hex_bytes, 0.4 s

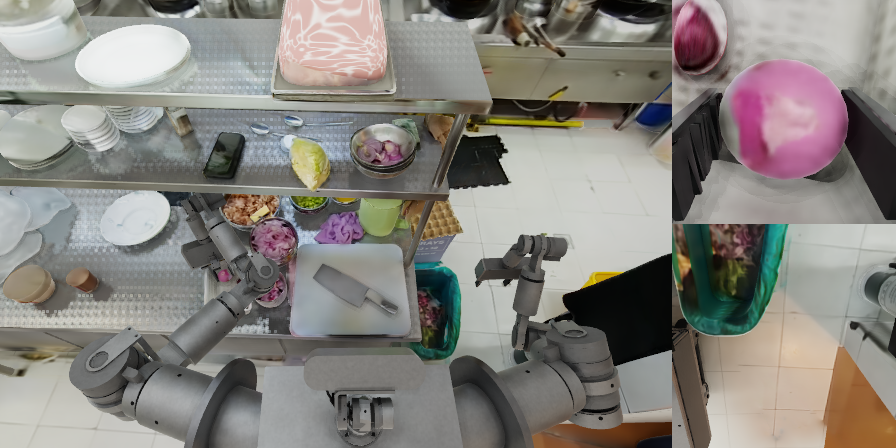R 577 1206 523, 5 100 1, 100 -5 2, 96. L -401 1153 531, 19 92 -33, -93 6 -36, 49. Camera 1184, 0 84 55, 100 0 0

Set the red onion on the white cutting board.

8008008008008008000068907DB6A170B6C77ED849
